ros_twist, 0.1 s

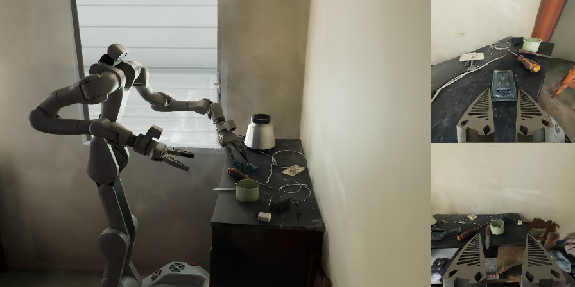R 357 -264 176, 94 -1 -35, -2 -100 -2, 119. L 556 151 21, 46 -64 -61, -81 -58 -1, 73. Camera 614 -1771 814, -9 94 -34, 100 10 0

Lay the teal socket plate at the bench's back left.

right_twist: {linear: {x: 0.054, y: -0.031, z: -0.020}, angular: {x: 0.00, y: 0.17, z: -0.02}}
right_gripper: {position: 0.120}
left_twist: {linear: {x: 0.002, y: 0.020, z: 0.063}, angular: {x: -0.03, y: 0.00, z: 0.33}}
left_gripper: {position: 0.059}
